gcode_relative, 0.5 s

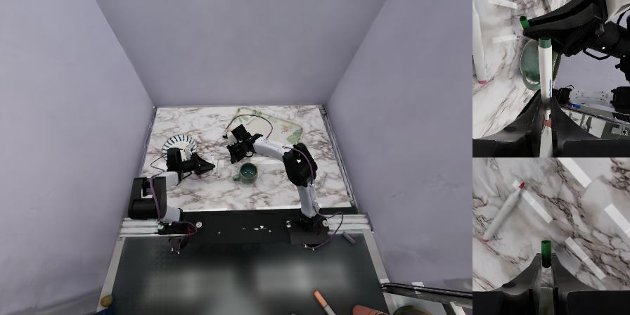R 340 49 44, 18 54 -82, 71 -65 -27, 11. L 270 154 111, 43 -85 -30, 16 -26 95, 11. Camera -160 42 959, 49 -1 -87, -2 -100 0

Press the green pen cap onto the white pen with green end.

T1 G91 G1 X-37.3 Y-4.7 Z18.1 A6.9 B6.8 C-10.7 S0.0
T2 G91 G1 X26.4 Y-55.3 Z1.3 A0.0 B-0.2 C-1.8 S0.0
